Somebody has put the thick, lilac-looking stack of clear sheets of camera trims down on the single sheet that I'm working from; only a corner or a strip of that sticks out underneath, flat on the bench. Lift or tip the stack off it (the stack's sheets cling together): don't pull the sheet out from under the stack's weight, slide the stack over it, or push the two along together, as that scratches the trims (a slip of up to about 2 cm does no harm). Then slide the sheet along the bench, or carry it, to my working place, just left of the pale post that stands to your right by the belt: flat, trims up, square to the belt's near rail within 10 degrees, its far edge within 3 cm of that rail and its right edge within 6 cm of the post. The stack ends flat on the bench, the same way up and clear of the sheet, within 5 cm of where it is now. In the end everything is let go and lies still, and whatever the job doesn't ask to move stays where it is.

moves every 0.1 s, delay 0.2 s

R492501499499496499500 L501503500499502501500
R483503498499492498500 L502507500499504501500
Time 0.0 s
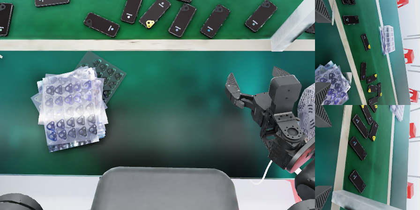C581 R555689305489559580599500513108e591668181 L386659280531559575592501460108e397662171

R470504497498485497500 L503514499498508502486
R460506495497480496500 L504519498497511503486
R453507495497477494500e529491541 L505523498496514503475
R447508493497474494500e528491551 L506526498495515503481
R446508494497473494500 L505527498495515503475
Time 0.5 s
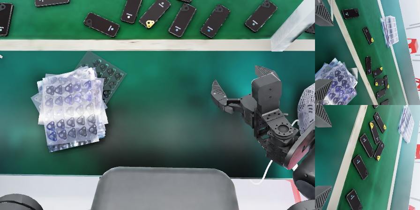C581 R541692303473563573593497537108e597667190 L388665280538562568585505448096e395659169

R445508494497473493500 L506527497495515503483
R445507495497473494500 L505527497495515504475
R445506496497473494500e499488572 L506528497495516504482
R446506496498473493495e492484573 L506527498495516504475
R446507496498472493495 L505527498495515503483
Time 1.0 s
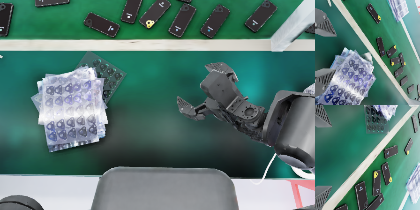C581 R512697298449572548564494577108e603664220 L391677279550570551567506426062e387653172

R445506496498473494495 L505526497495515503476
R446506496498473494500 L505526497495515504483e481484514
R446507495498473494500 L506526498495515504476e480483516
R447507496498474493500 L505526496495515504483
R453507496498476494500 L504524496496513503482
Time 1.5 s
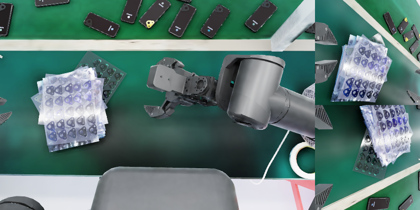C581 R483702294441580514518496598103e593656253 L394690279556577530542504410029e379647179

R458506498499479495500 L504520498496512503489
R471506500499485495500 L503515499497509502487e488488514
R479503500500490497500 L502510499498506501492e491489510
R491502501500496499500 L500507497498503501500
R497501501 L500503499
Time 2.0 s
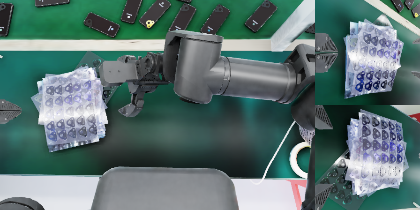C581 R463705291447584490483500598103e575645272 L396699278557581514523501403003e372642187

R500500501
hold
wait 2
R497503498 L504504499
R494507496 L509508499
R488515493 L517513499
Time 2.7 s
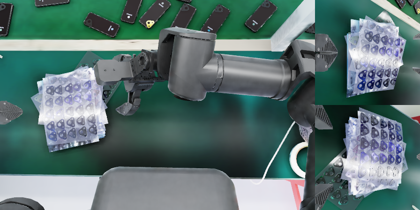C581 R461706291448585489479500598103e572644274 L396701278556582512521500402000e371641188

R484521490 L522517499
R482521488 L525517499
R482517490 L525515499
R484511493 L520509501
R488507496 L515504502
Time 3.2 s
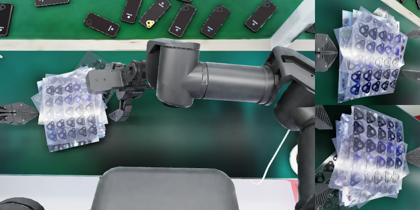C581 R454713288448585489479500598103e567648273 L405709278556582512521500402000e372642188

R492503498 L509500502
R495501498 L506499501
R496500498 L504498501
R495499498 L504498501
R495498497 L505498501
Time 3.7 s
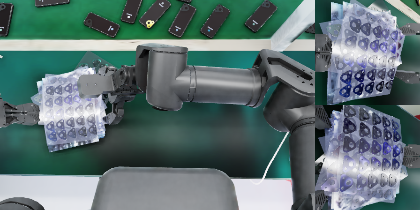C581 R449715287448585489479500598103e562649272 L410710278556582511521499402000e372643189

R493497496 L506497500
R492496495 L507497500
R490495495 L508496500
R490488495 L508489500
R491481495 L508483499
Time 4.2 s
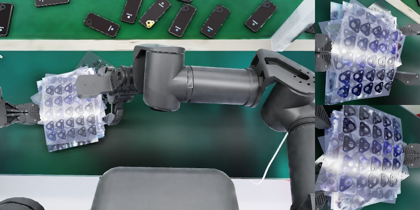C581 R449715287450586489480501598104e561649273 L410710278555583512522499402000e372643188

R490472496501498503500 L508475500
R490467496501498503500 L507471500
R490469496501498503500 L507474500
R490473496500498503500e496488507 L507479500
R490483495500498503500e497491505 L508487500
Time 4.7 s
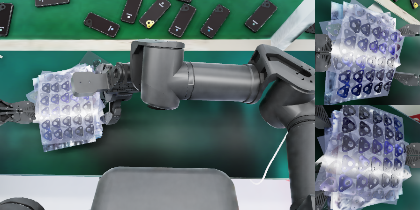C581 R449708286450586489481501598104e560647274 L410702278555583512522499402000e372642187

R491489497501498503500 L508493500
R491493495 L508495499
R491493495 L508495499
R491493495 L508496499
R491493495 L508496499
R491493495 L508496499
R491493495 L508496499
R491493495 L508496499
R491493495 L508496499
R491493495 L508496499
R491493495 L508496499
R491493495 L508496499
R488493488 L505496492
R485493482 L502496486
R480493471 L496496475
